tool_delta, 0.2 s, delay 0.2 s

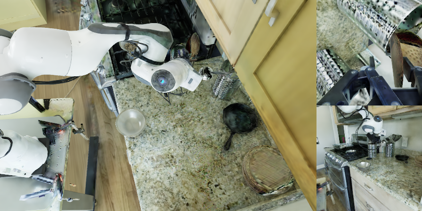R 140 736 568, 36 64 68, -25 -63 73, 46. Camera 945, 0 90 44, 100 -1 0

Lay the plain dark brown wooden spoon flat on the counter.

R496503500499497500501
